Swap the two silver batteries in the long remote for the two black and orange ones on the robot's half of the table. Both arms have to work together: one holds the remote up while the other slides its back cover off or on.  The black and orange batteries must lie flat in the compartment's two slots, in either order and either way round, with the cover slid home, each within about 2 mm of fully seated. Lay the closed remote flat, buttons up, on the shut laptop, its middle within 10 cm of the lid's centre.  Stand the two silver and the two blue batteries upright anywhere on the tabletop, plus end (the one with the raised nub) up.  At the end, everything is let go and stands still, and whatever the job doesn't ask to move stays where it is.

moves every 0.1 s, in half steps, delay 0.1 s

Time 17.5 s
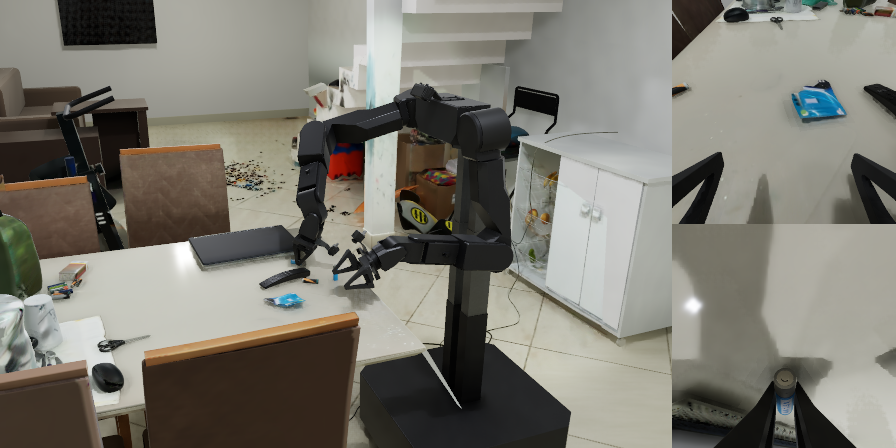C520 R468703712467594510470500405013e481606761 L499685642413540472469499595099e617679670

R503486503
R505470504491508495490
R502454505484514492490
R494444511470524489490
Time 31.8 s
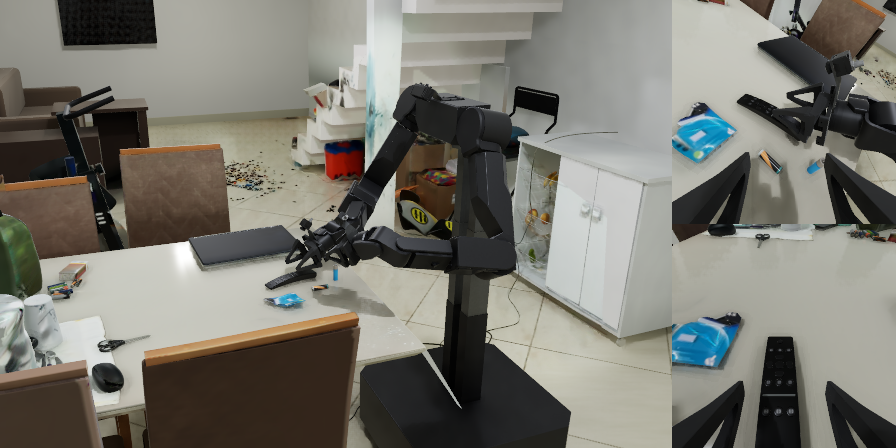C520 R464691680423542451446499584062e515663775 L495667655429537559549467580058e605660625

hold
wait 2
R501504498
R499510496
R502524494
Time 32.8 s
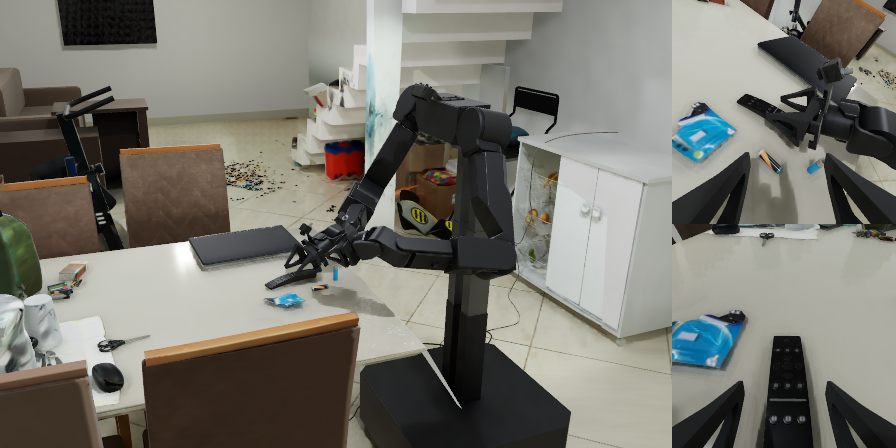C520 R464694677424541450445499583062e515663773 L495667655429537559549467580058e605660625

R506530508
R507524509
R509520510
R509520510
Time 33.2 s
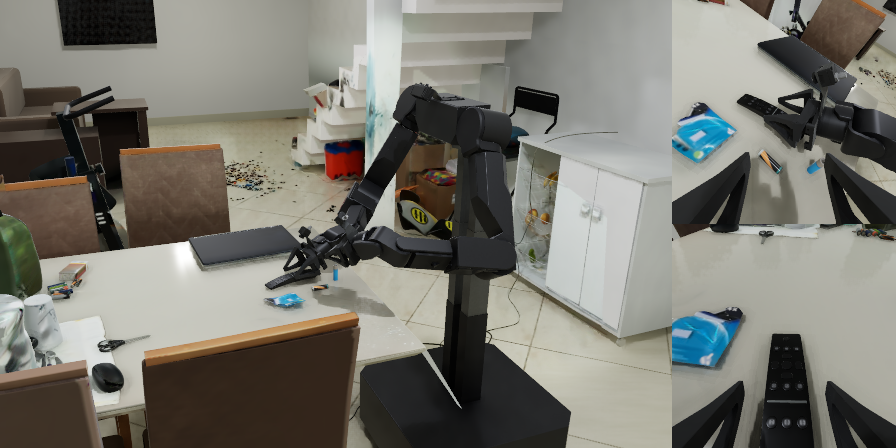C520 R463696677423540450445498583062e516663772 L495667655429537559549467580058e605660625

R510520508
R509520510
R508514507
R503506503
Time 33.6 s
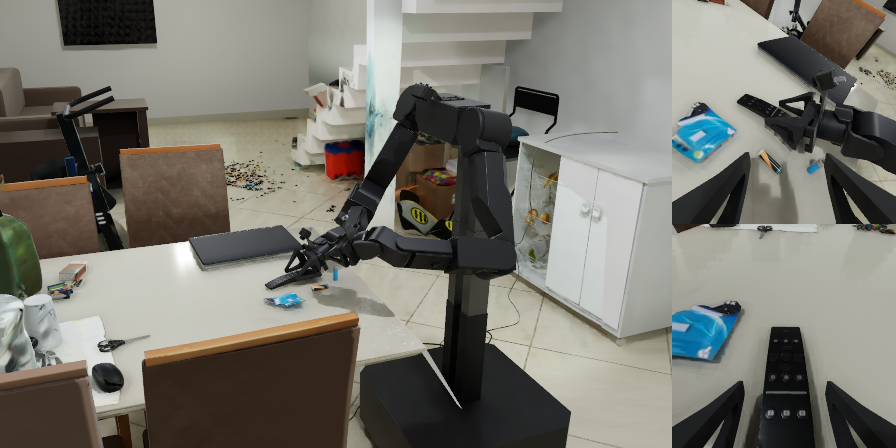C520 R464698678424542451445499584062e516664772 L495667655429537559549467580058e605660625

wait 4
R501502503
R501504503
R501504503
R501504504
R499504504
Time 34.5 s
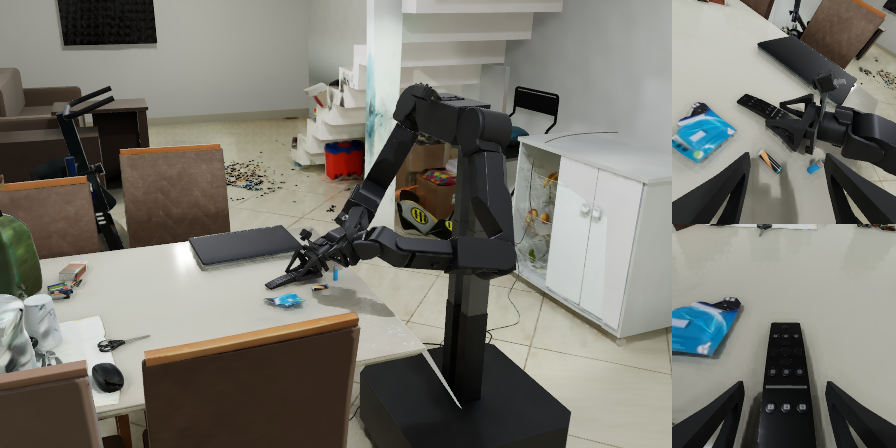C520 R464698678424542451445500584062e517664773 L495667655429537559549467580058e605660625

R501504504
R499504504
R499502504
R499502504500500500460
R499502504500500500460
R499502504500500500460
R499502502500500500466
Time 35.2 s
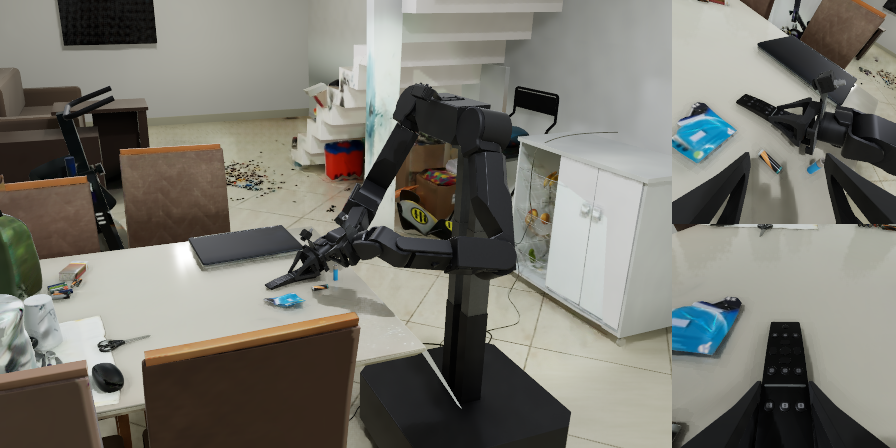C520 R465698678424542450445500584034e517664773 L495667655429537559549467580058e605660625

R500502500500500500466
R499502502500500500466
R499494502
R499488502
R500476500
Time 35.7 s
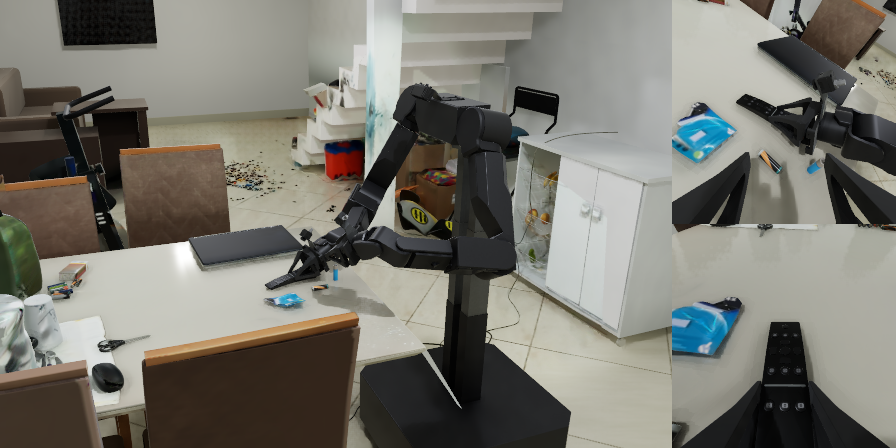C520 R465698678424542450445500584034e517664773 L495667655429537559549467580058e605660625

R497468501
R496462501
R492458497498498506490
R494464492498496506490
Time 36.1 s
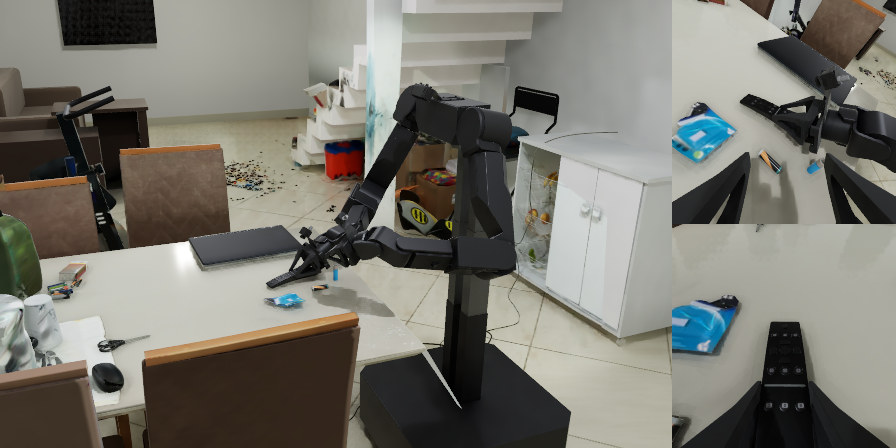C520 R465697679425545452446501584034e517664774 L495667655429537559549467580058e605660625

R493468491497496508490
R490470492497498508490
R489472494499498508490
R490472492497498508490
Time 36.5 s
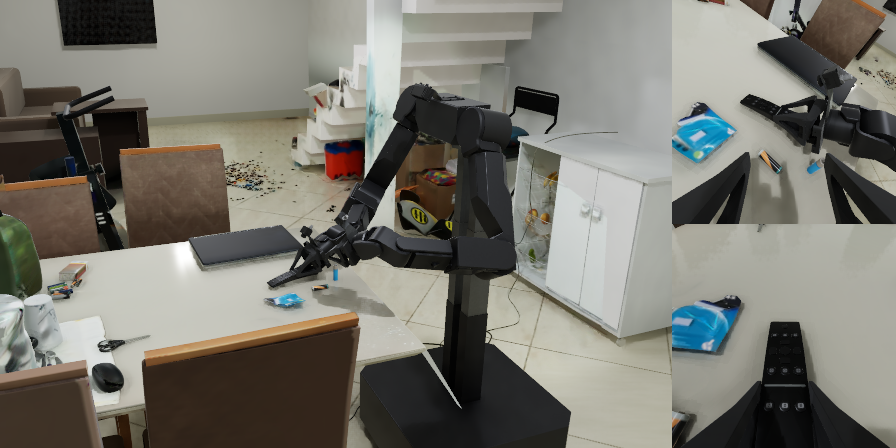C520 R466697679425545451446501584034e517664774 L495667655429537559549467580058e605660625

R490472492498498506490
R489476494
R491484497
R498496499
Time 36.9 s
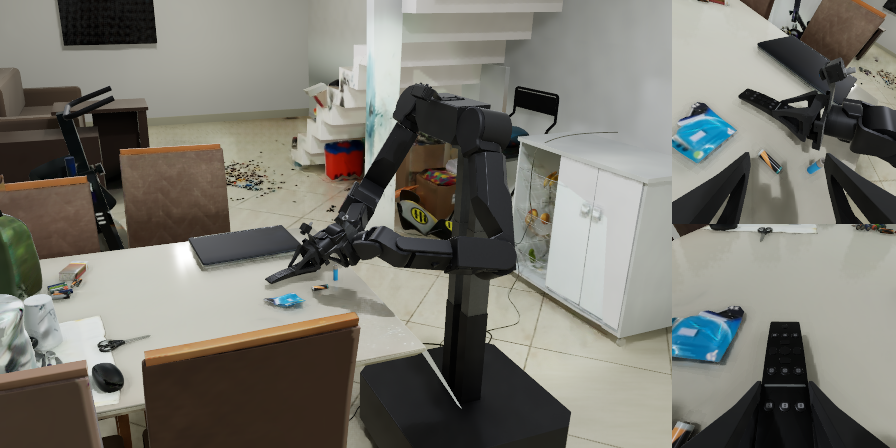C520 R465693678425543450445500584034e516663774 L495667655429537559549467580058e605660625

hold
hold
R501496503493500495490 L497498508508498494500
R501492504486500493490 L494494517515496488500
R502480513470502483490 L486490540528494480500
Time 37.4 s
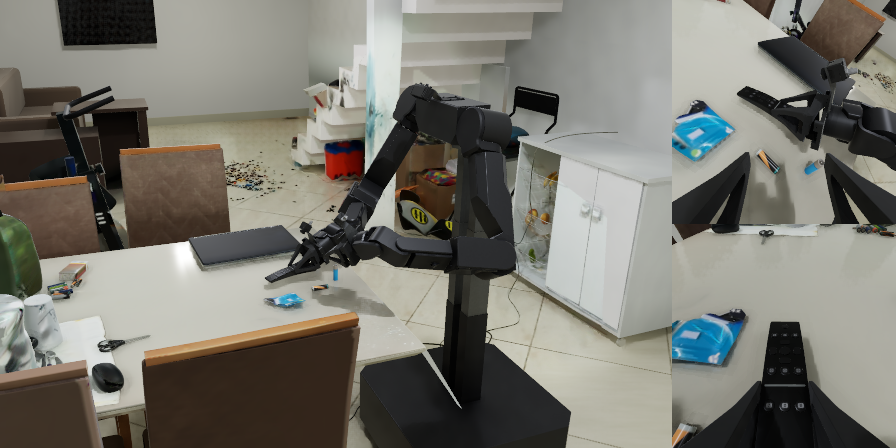C520 R464692678425542449444502583034e516663775 L494667655429537560547462580058e604661626

R505476521459506473490 L482484557541492474500
R513474530449506465490 L478480573550490467500
R513468528441504462490 L476472579556488462500
R508460532439506463490 L473466582557486465500
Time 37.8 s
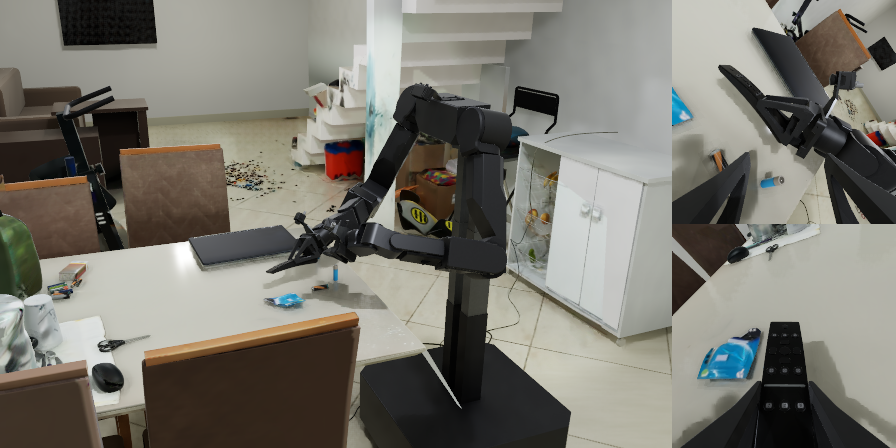C520 R465686680432538437449538577035e521667781 L491666665432534565526428565058e600666634

R502460535441508464490 L472462579557486465500
R504460536439508463490 L473462569551488469500
R507460534436508460490e584536509 L472460554545488476500
R505462534437508461490e586536497 L478468532531490484500
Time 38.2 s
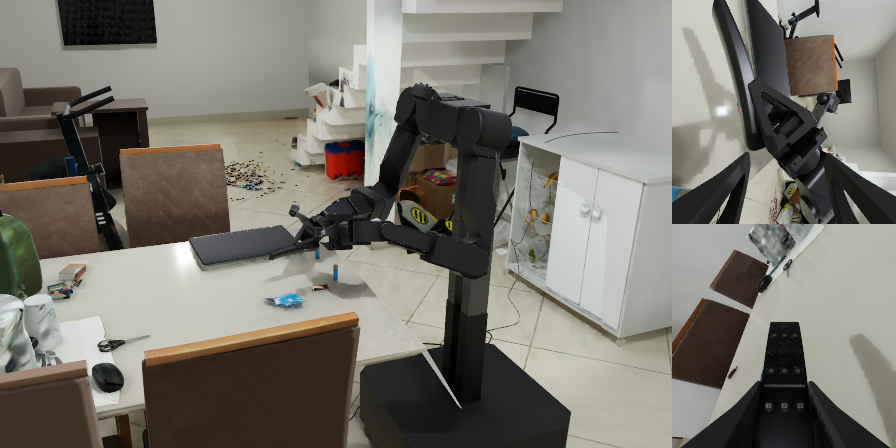C520 R466677685439524425466578553035e532672788 L486663681434527570496405532058e593673648

R510460527437506461490 L484476522520492490500
R511460523439504463490 L490484505510494497500
R507460528439506463490 L492486497
R506468525444506465490 L496492492
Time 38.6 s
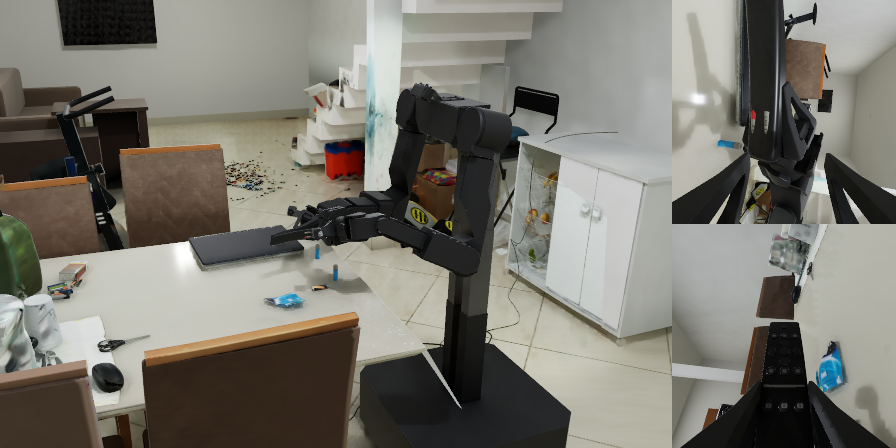C520 R467667690441505419491599513035e544677787 L484660686433523571488403519058e589675655

R507472522451506470490 L496492492
R507482517466506477490 L496492492
R508490513476504485490 L496494494
R508498507486502491490 L497496497
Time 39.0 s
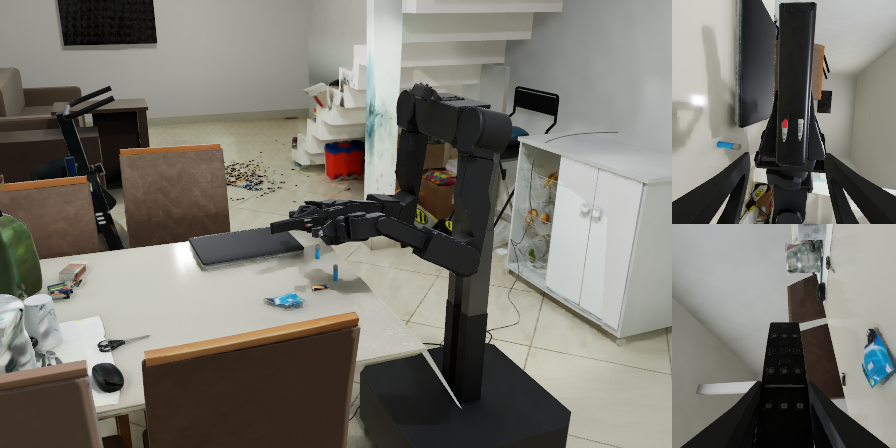C520 R467661693439493421508599485035e553679782 L484660686433522571488403519058e589675655

R505506504494502494490
R506506502
R506506502
R506506502
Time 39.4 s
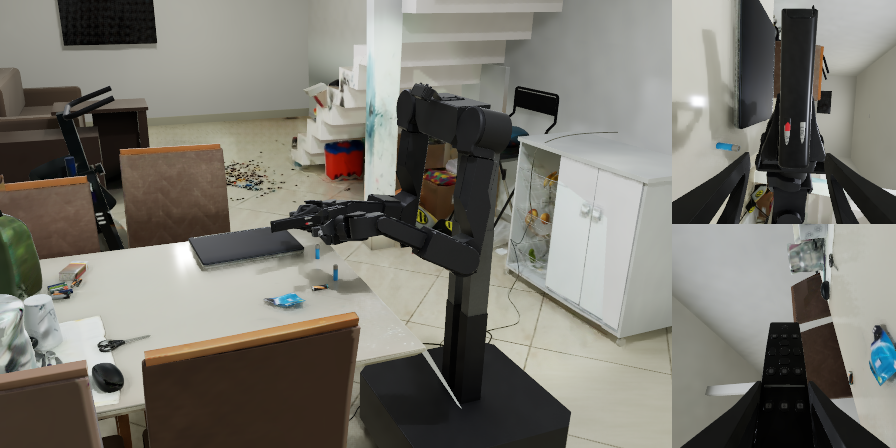C520 R467661694439491421509598482035e554680782 L484659686433522571488403519058e589675655

R506506502
R506506502
R504502501
hold
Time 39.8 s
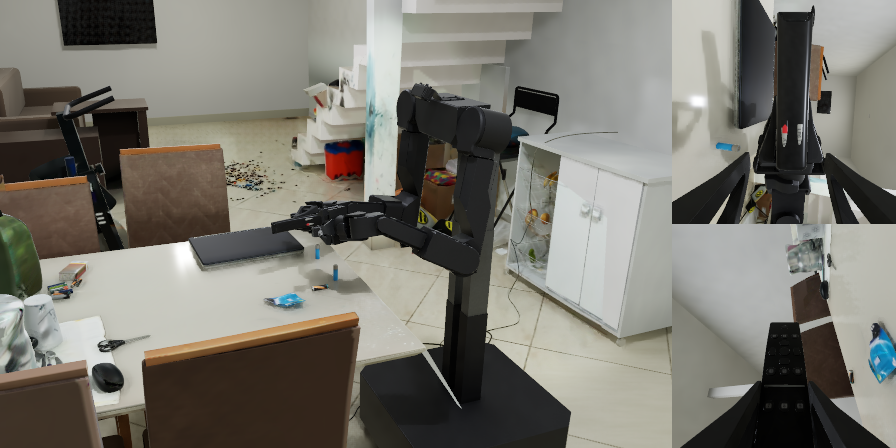C520 R468662694438492422511598481035e555680781 L484659685433522570488403519058e589675655

hold
hold
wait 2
L499500510
L497500520
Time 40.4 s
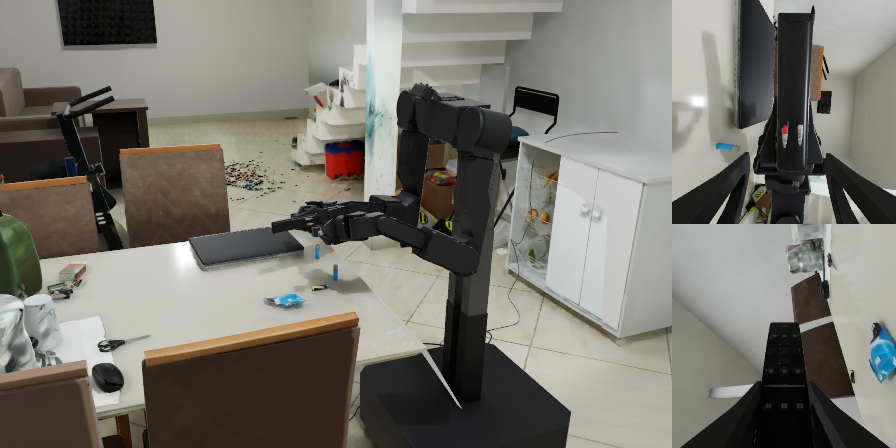C520 R468662694438491422511597481035e555680781 L484659685432522570488403519058e588675655

L495500545
L492502565498502499500
L492504569
L492506559
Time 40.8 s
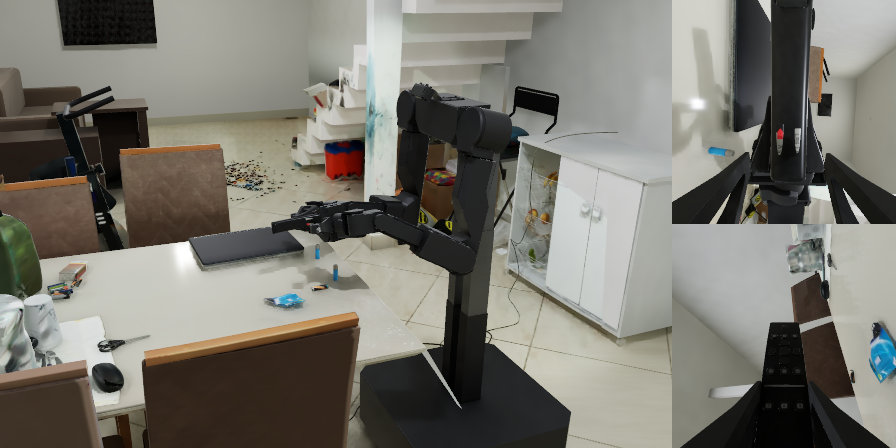C520 R468662694438491422511597481035e555680781 L482659692431522569489403519058e587676659

L494508534
L496510524
L498512512
L499510510
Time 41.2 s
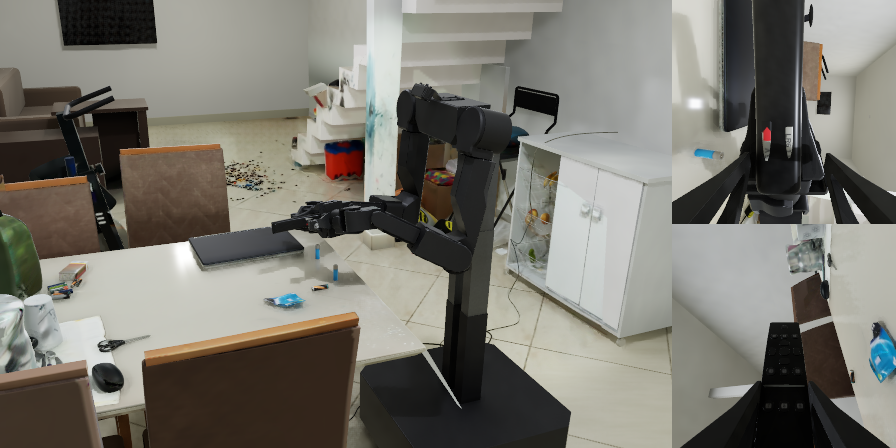C520 R468662694438491422511597481035e555680781 L481659698432521570490402519058e585677662

L499512508
L499512508
L499512508
L500512506
L500510506499502497460
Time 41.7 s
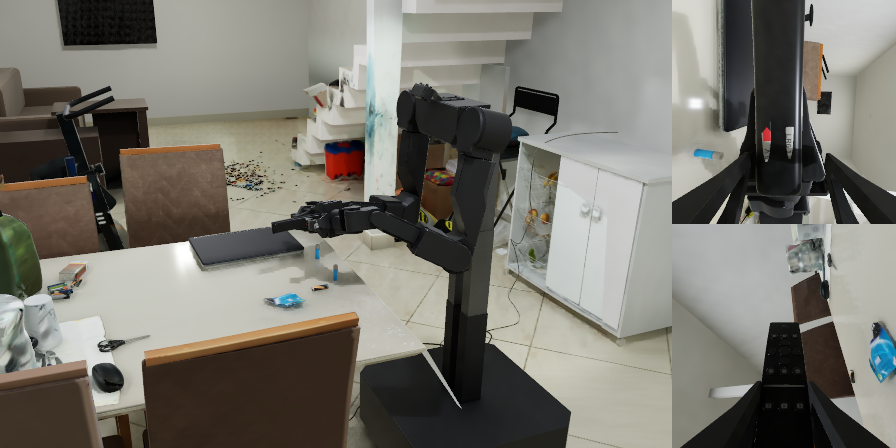C520 R468662694438491422511597481035e555680781 L481659698432521570489403520058e585677662

L501506503498500499460
L502504501498500499460
R501504498 L502498501500500500467
R501504498 L502498501500500500467
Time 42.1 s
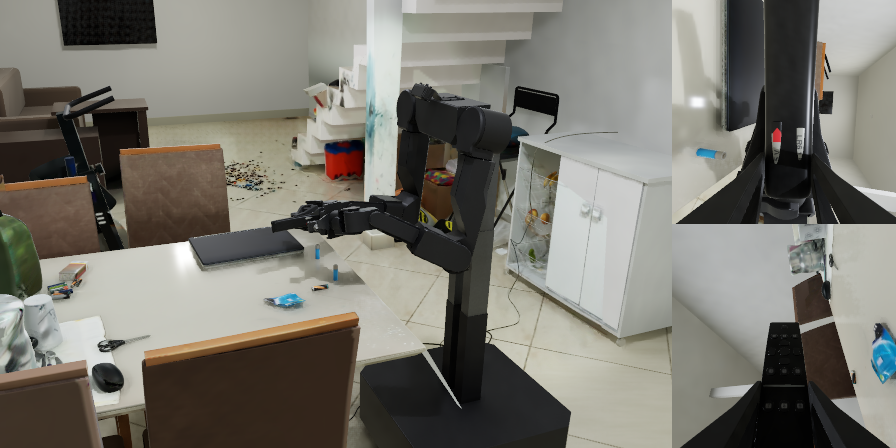C520 R468661694438491422510597480035e555680781 L480660699432523570488403520034e584677662

R501504498 L502498501500500500467
R501504498 L503500503
L505500504
L513500507
L518498510
L525494513
L532496518
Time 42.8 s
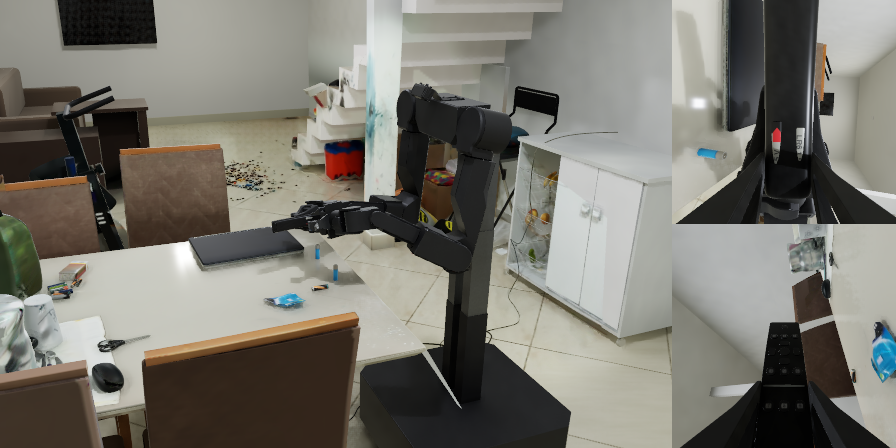C520 R468661694439491422511597480035e555680781 L481660699431523569488403521034e585677663

L538492511
L541490498e534502489
L541494468494504498490e531494460
L546498442487506495490
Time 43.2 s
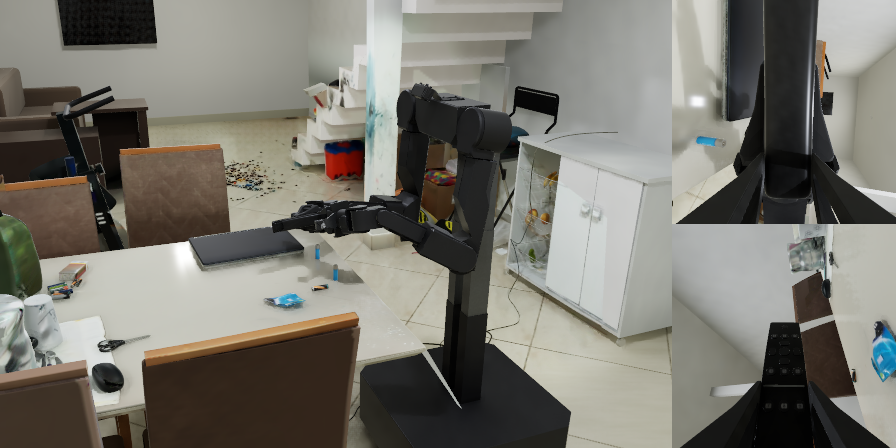C520 R468661694439491422511597480035e555680781 L486660700433523570488403521034e589677662

L541518415471506486490
L536532398459508477490
L529544389446510472490
L524544392442512471490
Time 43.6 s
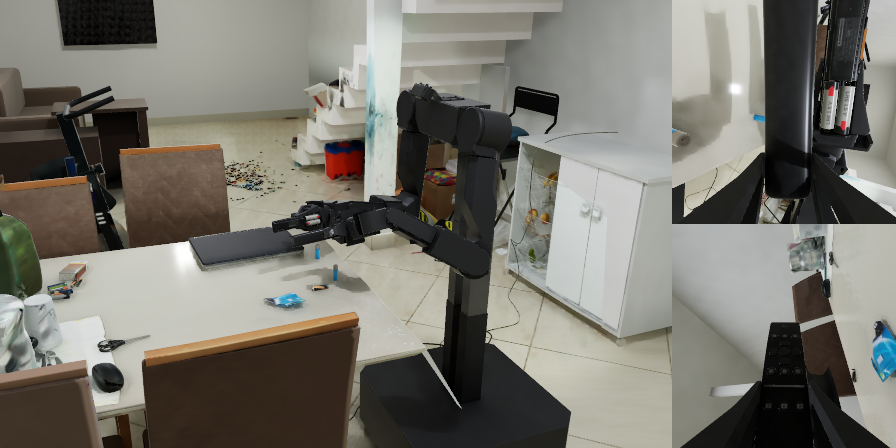C520 R468661694439491422511597480034e555680781 L496667684443547567475412541034e593671645

L527556395442506467490
L529568389439500463490
L531570390441496464490
L529568387440492466490
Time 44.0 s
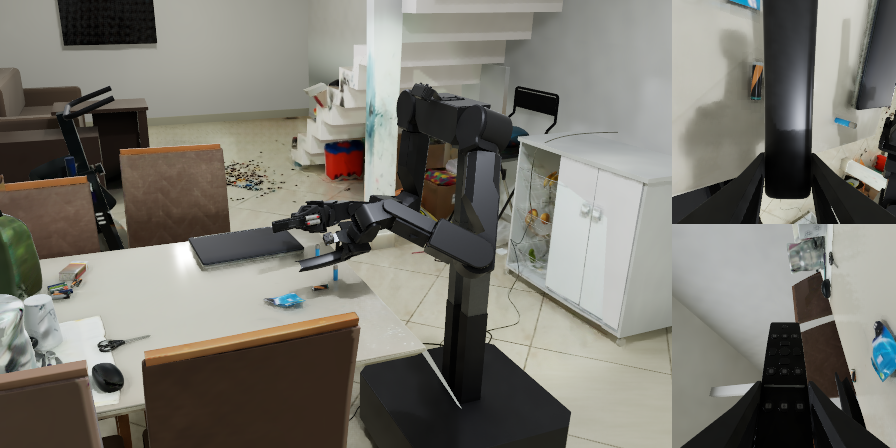C520 R468661694439491422511597480034e555680781 L501678663460582541460444573034e589657623

L532572386439486468490e469422438
L533576389439482468490e462430451
L526568408451486476490
L518564436470490483490
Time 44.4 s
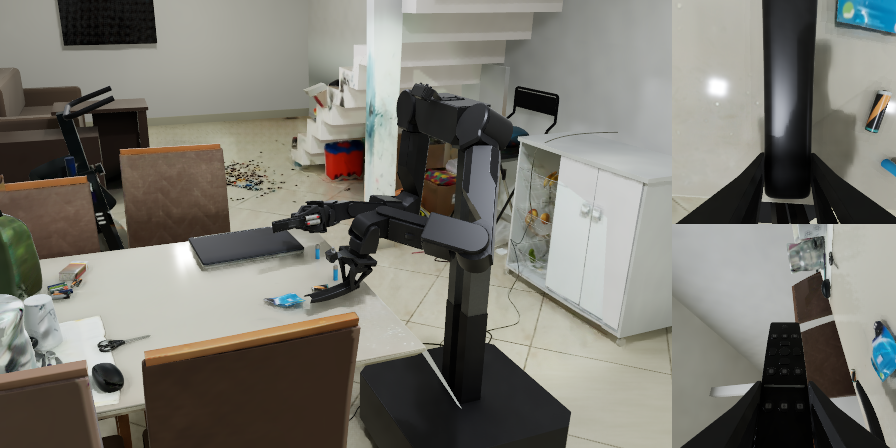C520 R468661694439491422511597480034e555680781 L507692643476597499446487583034e584645613

L513554462482494490490
L507544479494496494490e495500502
L503526492e496500501
L506518496
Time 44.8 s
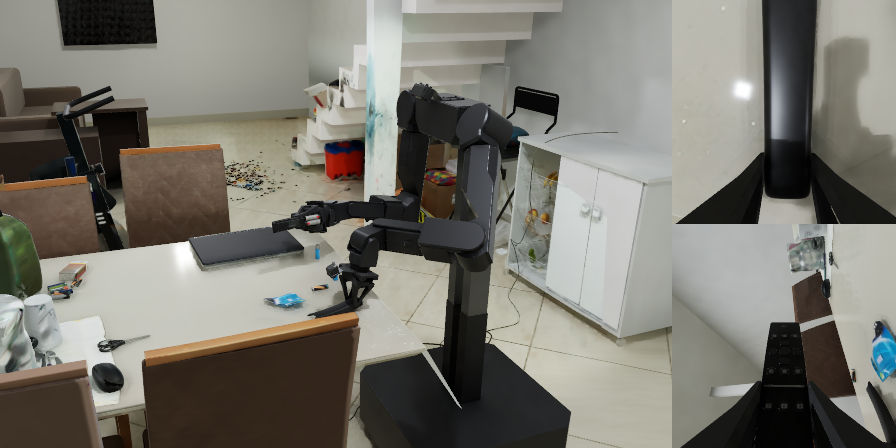C520 R468661694439491422511597480034e555680781 L509701636482598488443499582034e582643612

L498506493
L500504494
L502504494
L502504494
L502504494
L501504496
L501502496
L501502496
L501502496
hold
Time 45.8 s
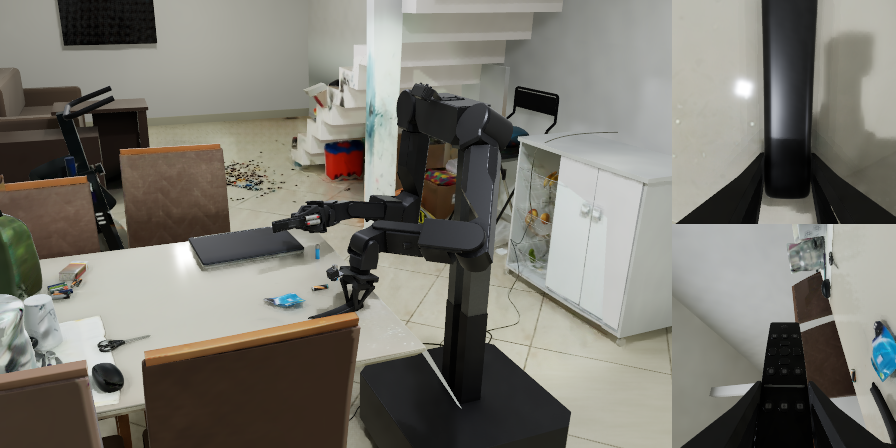C520 R468661694439491422511597480034e555680781 L509702636482598488443500582034e582644613

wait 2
L500500500500498500518
L500500500500498500518
L499500502500500500516
L499498504
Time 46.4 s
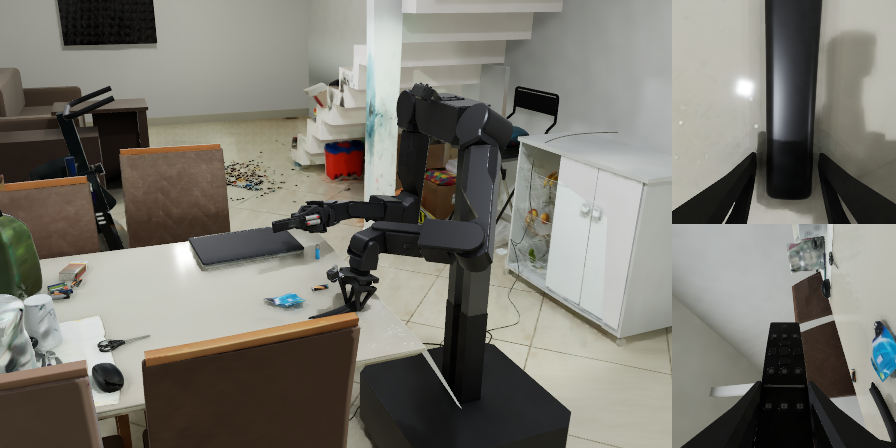C520 R468661694439491422511597480034e555680781 L509703635483598487442500581049e582644613

L499498504
L499498504
L499498504
L499492504
L499486502
L498468499
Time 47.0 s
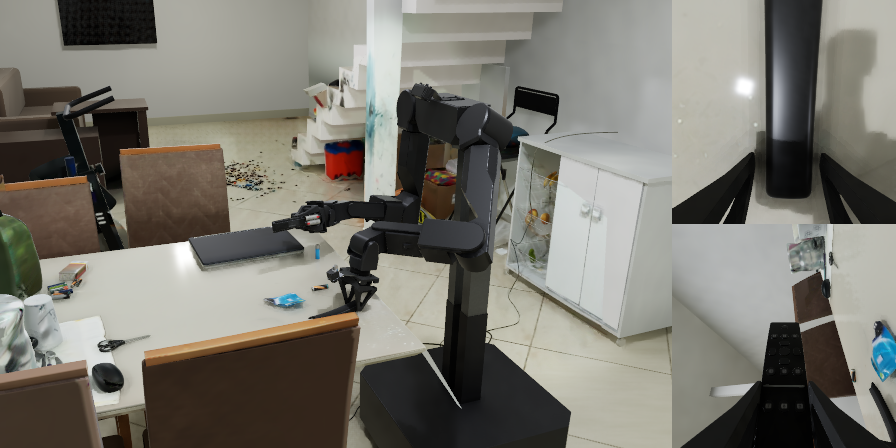C520 R468661694439491422511597480034e555680781 L510703636484598488441500581050e582643612

L494450498
L488436504493512508500
L488436504488518509500e483448471
L489446519485534512478e482448472
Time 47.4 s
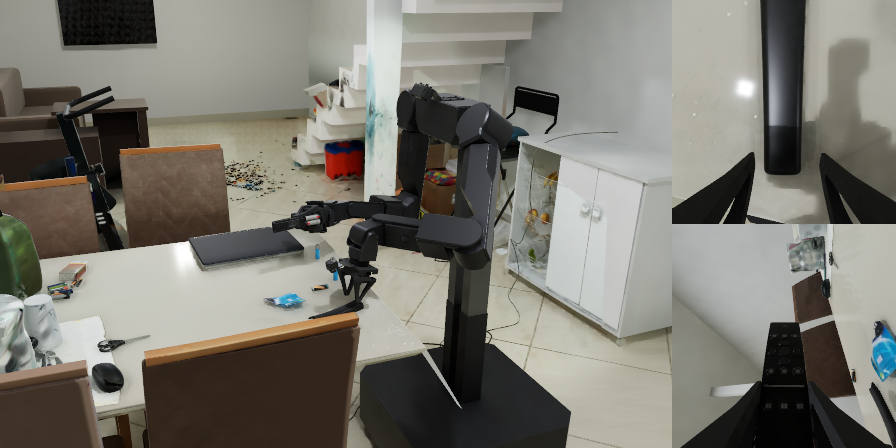C520 R468661694439491422511597480034e555680781 L509695637482598487444501583050e580640611

L482448527479550518478
L485454537474556518489
L487460542472560518500
L482460545472562520500
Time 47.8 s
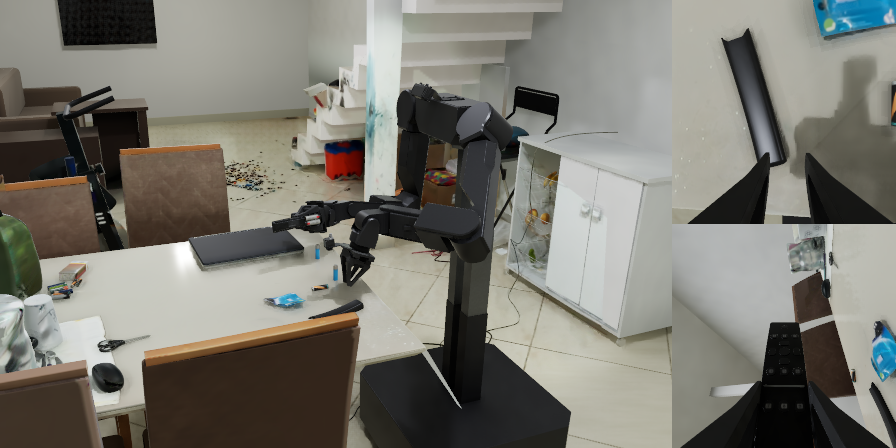C520 R468661694439491422511597480034e555680781 L505687643466592481474510596027e577632607

L484460539472560520500
L486462540474560518500
L485460537474560518500
L485458535472558520500
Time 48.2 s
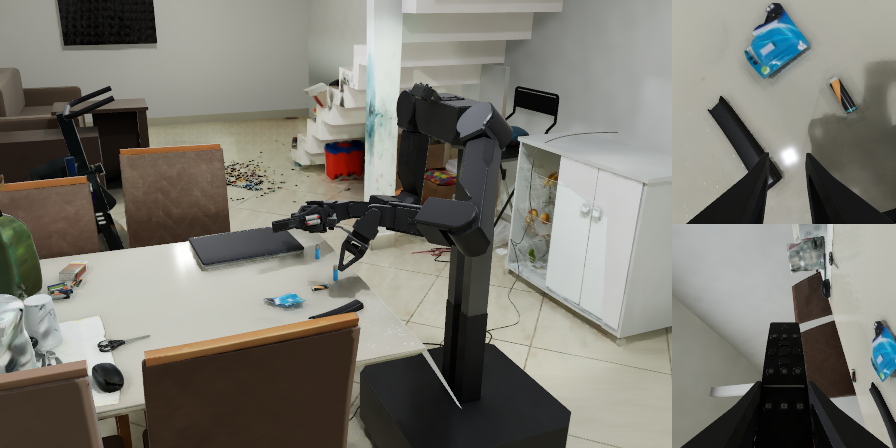C520 R468661694439491422511597480034e555680781 L500680652445582484515529595028e575626605

L485460537472558520500
L486462540472560518500
L485462537472558518500
L482460532472556520500e500466489
